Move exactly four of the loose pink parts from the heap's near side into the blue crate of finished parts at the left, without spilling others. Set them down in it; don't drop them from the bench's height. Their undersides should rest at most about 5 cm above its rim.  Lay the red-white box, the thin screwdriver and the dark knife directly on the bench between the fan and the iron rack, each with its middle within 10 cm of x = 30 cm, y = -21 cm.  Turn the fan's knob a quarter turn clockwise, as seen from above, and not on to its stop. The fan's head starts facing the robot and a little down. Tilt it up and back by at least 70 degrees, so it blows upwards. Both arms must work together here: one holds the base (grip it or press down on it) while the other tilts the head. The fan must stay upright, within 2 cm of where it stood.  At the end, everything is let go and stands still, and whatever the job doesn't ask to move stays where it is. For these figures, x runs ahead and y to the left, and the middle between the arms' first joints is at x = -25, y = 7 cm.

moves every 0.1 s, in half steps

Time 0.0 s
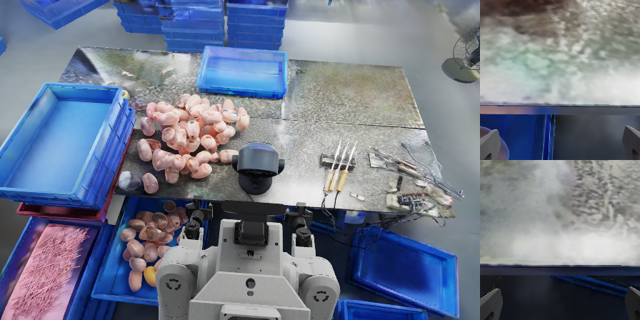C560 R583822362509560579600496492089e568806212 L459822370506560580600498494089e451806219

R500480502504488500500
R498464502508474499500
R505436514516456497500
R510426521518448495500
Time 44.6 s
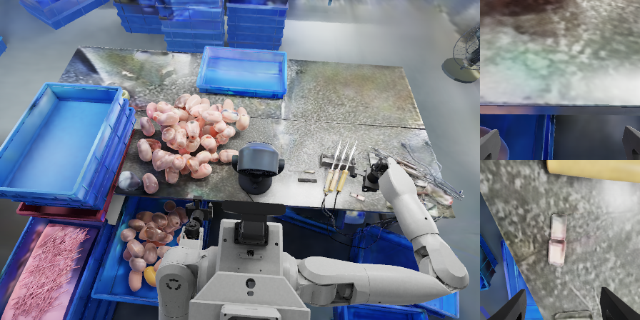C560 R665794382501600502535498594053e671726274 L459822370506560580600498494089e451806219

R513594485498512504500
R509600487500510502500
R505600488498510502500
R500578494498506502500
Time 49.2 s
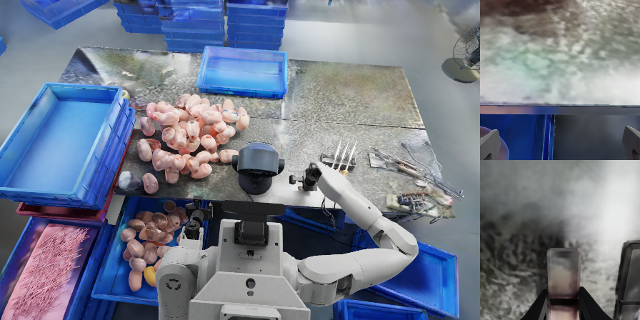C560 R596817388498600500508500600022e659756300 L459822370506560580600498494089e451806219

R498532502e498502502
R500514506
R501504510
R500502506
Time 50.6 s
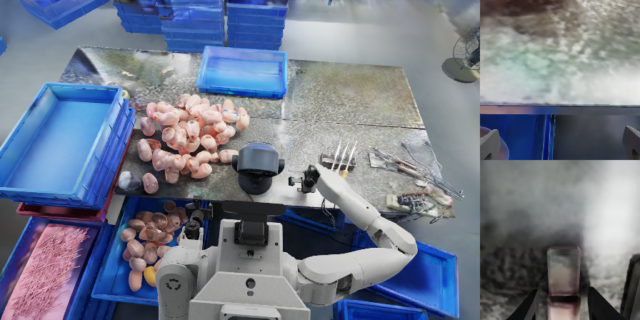C560 R596821389499600501507499600037e659756301 L459822370506560580600498494089e451806219

hold
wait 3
R500488500
R500476498
R502456494
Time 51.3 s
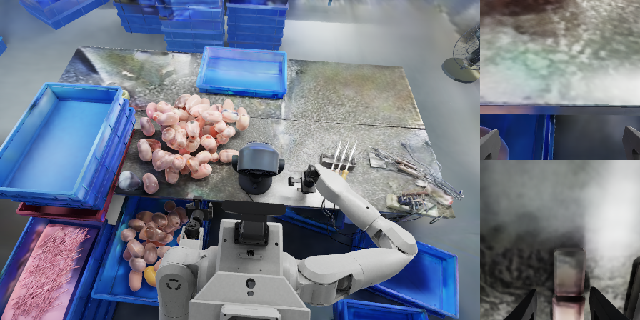C560 R595819388498600500507500600038e659756300 L459822370506560580600498494089e451806219

R504440494
R493416484503502510500 Le484498501
R476404476501504518500 Le482498501
R437424462501506536500 L500472498
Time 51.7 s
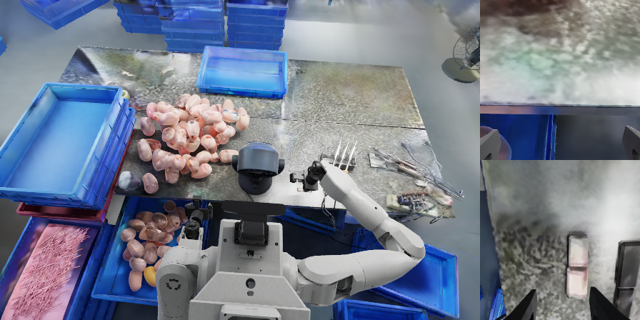C560 R590802385487599501508500600038e662751298 L458821370506560580600499494089e449806219

R405454457502508550500 L502446496
R378488445500506560500 L519416507506514500491
R361514430497506566500 L533406518510526499491
R347514435501508574500 L551426536516544499478
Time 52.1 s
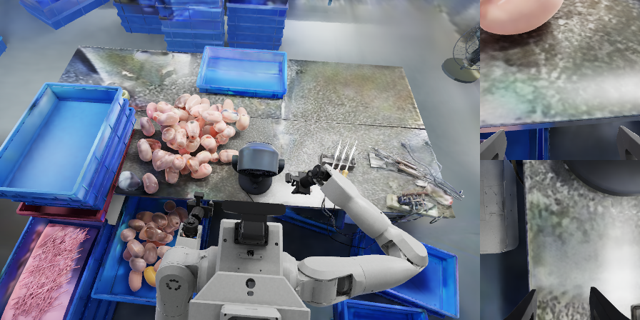C560 R572797378456590505512501599038e663753291 L464807371516557580598498482076e442807224

R329504436504512586500e487564435 L562452548520552499484e346504583
R344504451510520580500e485564433 L580482554520566497472e323494603
R369506461509524570500e485558435 L559492540514550499481e362490582
R386508474511532563500e483560431 L576496549518562495490e352486611
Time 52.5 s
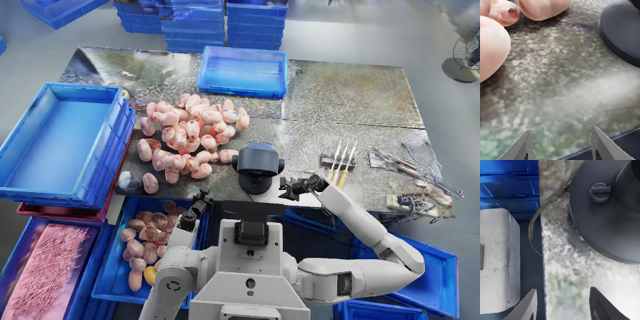C560 R555797374432573512517500599038e661759285 L474803377540549577589498455043e422808235

R407508483510534555500e483554437 L551496540514546497500e390486588
R421512494512542549500e479556433 L564498548516556495482e390486614
R440514498511542539500e479552437 L541498535512536497481
R446516508513548537500e471562436 L547498545514542493489e435490603
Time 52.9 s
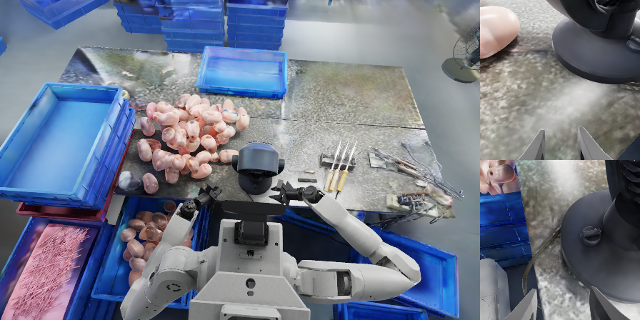C560 R545798375422555531536497593038e659767277 L484803384563541566572500431024e406806252

R458516507510542531500e472556444 L534496530508530493500
R461520513514548529500e460572439 L542504529506536494485e464494583
R474518504507532518500 L522494532508524495485
R472518506509534517500e455564455 L534492534508528493491
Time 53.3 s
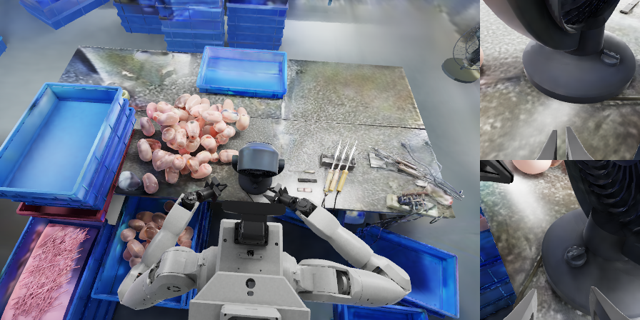C560 R540800378427539556560498580038e653777268 L492803388578535551555500416007e401806266

R482510507509522511500 L528498528506524494500
R484506507509520509500 L532500526506526494493
R487508509507520510500 L526494532508524493493
R492506507504514506500 L512494525504514496500
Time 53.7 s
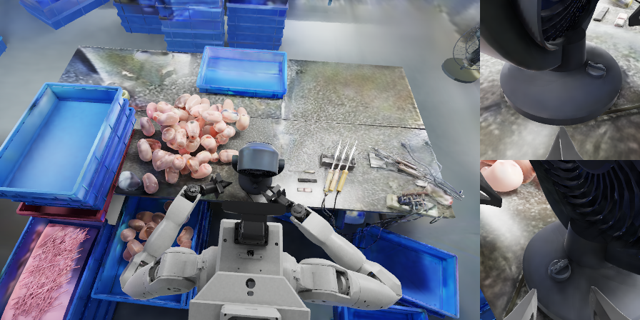C560 R538801381434531569571497570038e648784264 L499804392588530537539500408000e401806276

R490504497 L501494514
L498496502
hold
hold
hold
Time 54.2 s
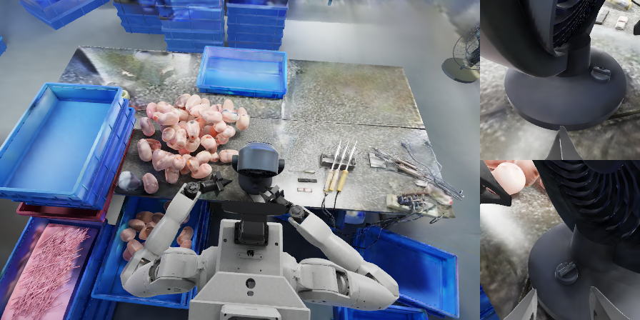C560 R537801381434530569572498570038e646786263 L499803393588530537538501408000e401806279

hold
hold
hold
hold
L521506507502498498506
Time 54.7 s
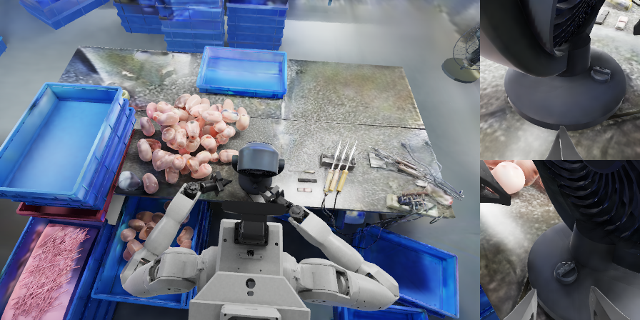C560 R537801381434530569572498570038e646786263 L499803393588530537539500408000e401806279

L541510511502500496500
L567514513503502490500
L576514525505500490500
L560518526505498492500
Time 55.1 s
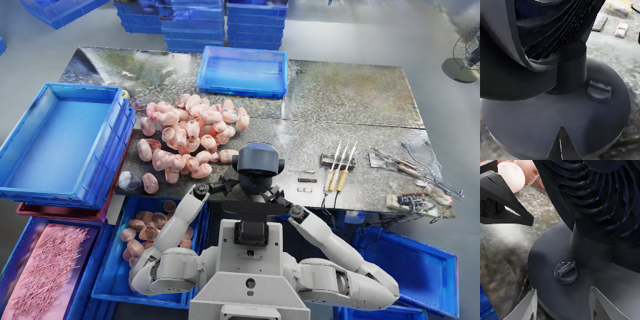C560 R537801381434530569572498570038e646786263 L512807395590525536538500407000e409810281

L543522519504500494500
R489506515 L519520513
R478512530 L503520510
R463520549 L498514506
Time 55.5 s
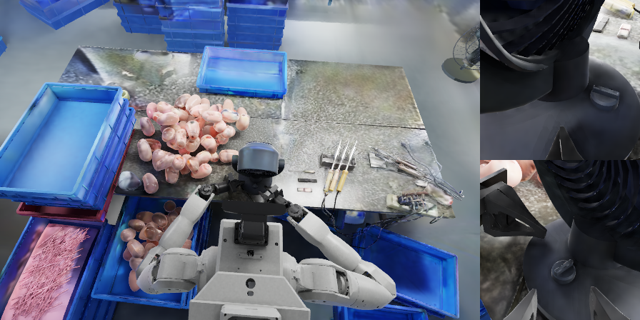C560 R535804384435531569572497570038e643789265 L515812396590522537538500407000e413812282

R454514557502502500500 L498512504
R463520547 L496516502
R472520532 L496518500
R487524517 L488538497
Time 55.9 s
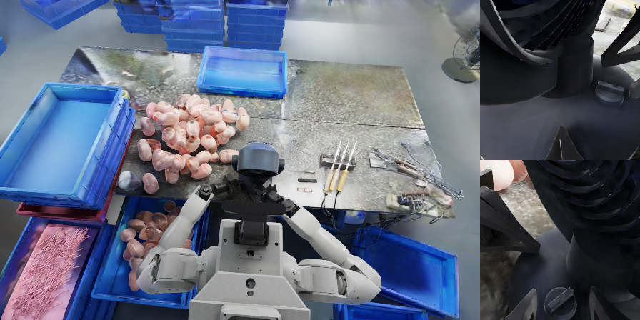C560 R529809391435531570573497569038e636796271 L515812397591520537538501407000e413812282

R495524508 L479562493
R496512502502498502495 L481558493496498504500
R494502500502498502495 L486552495493498509500
R496498500500500502492 L488552495491498511500
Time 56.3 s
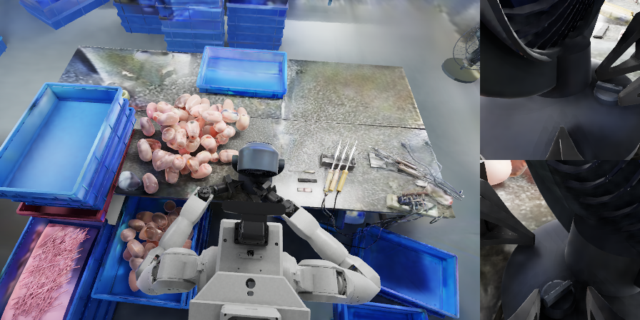C560 R529812391435531569572496569033e635797271 L514813397592515537537503407000e413813281

R496498500500500502492 L488552495491498511500
R496498502500500502492 L488552495491498511500
R498498502500500500492 L488552495491498511500
R500500502500500500492 L488552495491498511500
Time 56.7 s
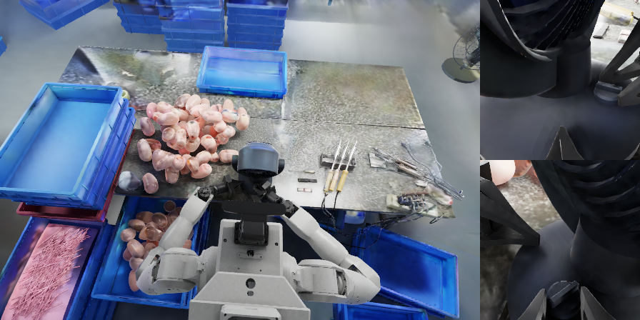C560 R528812391434531569572497570025e635797271 L514813397592515537537503407000e413813281

R500500502500502500495e494506496 L488552495491498511500
R500500502500502500495e494506496 L488552495491498511500
R498500502500500500506 L488552495491498511500
L488552495491498511500
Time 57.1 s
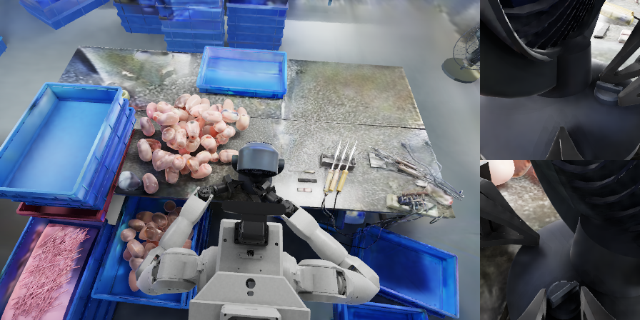C560 R528812391435531569572497569025e634797271 L514813397591515538538503407000e413813281

L488552495491498511500
L490552495491498511500
L488552495491498511500
L488552495491498511500
L489552493491498511500
L489552493491498511500
R500502500498512502500 L489552493491498511500
R500502500496526504500 L487552493491498513500
R500496502498542504500 L489552493491498513500
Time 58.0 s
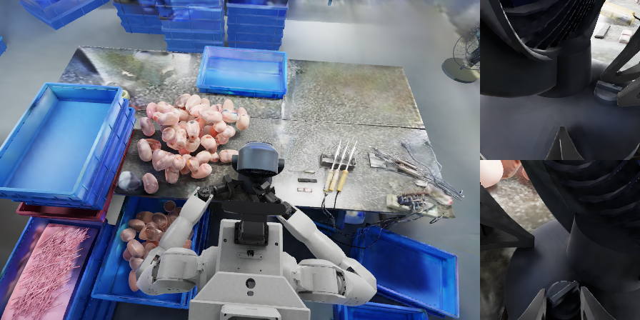C560 R528812391443531576579498561025e630801268 L514813397591515538538502408000e413813281

R500498500498548504500 L489552493491500511500
R500500500500554502500 L489552493491500511500
R500498502500550502500 L489552493491498511500
R500498500500536502500 L489552493491498511500
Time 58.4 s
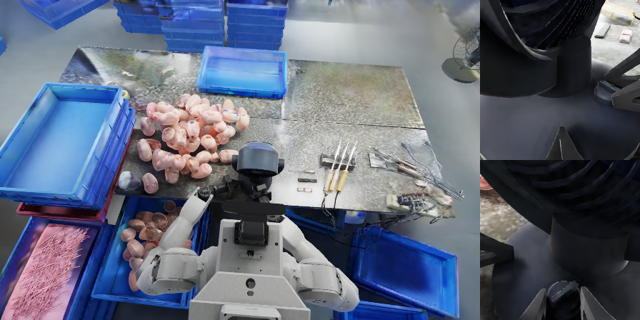C560 R528812391471530591595500531025e614811260 L514813397591515538538502408000e413813281

R502500500500536500500 L489552493491498511500
R504500500500544500500e389540466 L489552493491500511500
R504498502500546500500e373542463 L489552493491500511500
R504496502500542502500e371534463 L489552493491498511500
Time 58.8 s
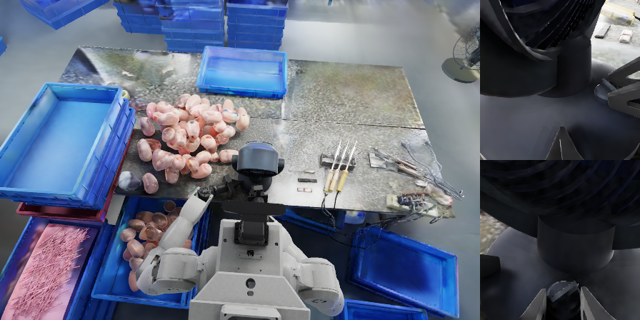C560 R528812391493530595600499507025e597817255 L514813397591515538538502408000e413813281

R504498502500526502514e418520478 L489552493491498511500
R504498502500514500511e461508489 L489552493491498511500
R504500500500502500508 L489552493491500511500
R504500500 L489552493491500511500
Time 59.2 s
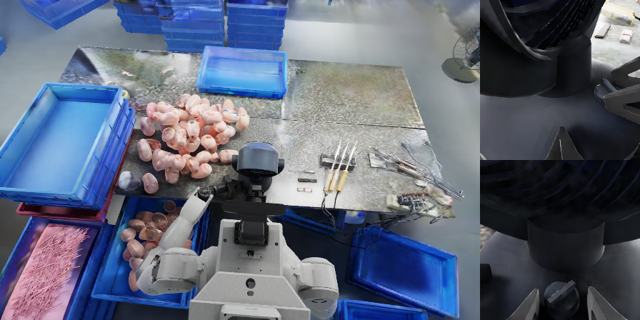C560 R529812391502531595600500497035e588819253 L514813397591515538538502408000e413813281

L489550493491498511500
L489552493491498513500
R500488498500496500500 L489552493491500513500
R500476498 L489552493491500511500
